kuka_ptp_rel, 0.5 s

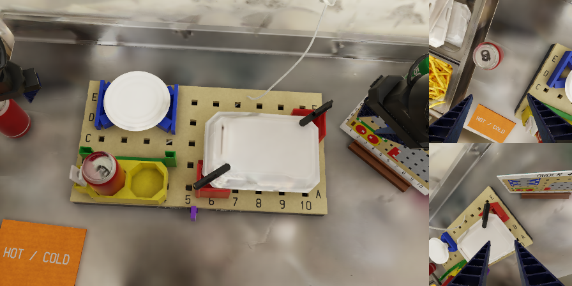R joints -66 -80 37 -107 -90 85 -6, 425 -254 241, 33 11 -94, -59 -76 -29, 39. L joints -102 82 -96 -88 97 77 35, 436 377 193, 14 19 -97, 42 -90 -11, 88. Camera 149 13 857, 34 -2 -94, 5 -100 3

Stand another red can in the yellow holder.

R: GRIP(40.3)
L: PTP_REL {A1 5.51, A2 0.41, A3 -1.13, A4 7.06, A5 0.58, A6 -8.42, A7 -8.55}
L: GRIP(88.0)
